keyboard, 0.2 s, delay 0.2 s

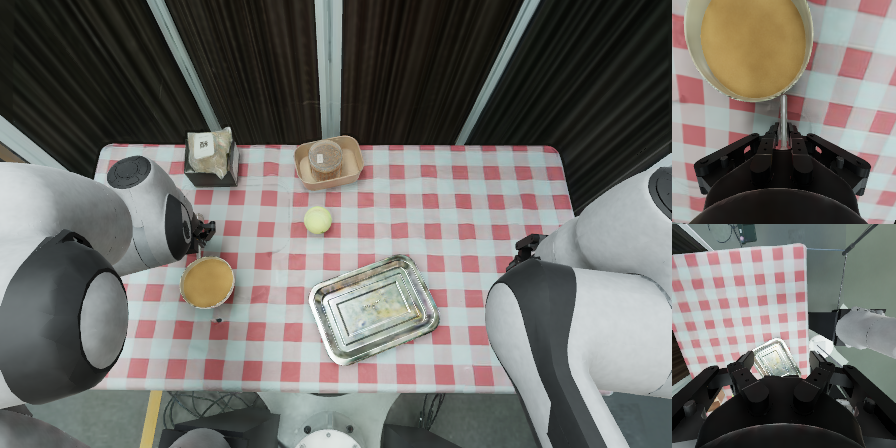R 265 597 120, -1 100 -3, -11 -3 -99, 85. L -331 875 312, 0 100 0, -99 0 -14, 14. Camera 897, -1 93 38, 100 1 0

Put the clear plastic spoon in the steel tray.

L> r1 x14
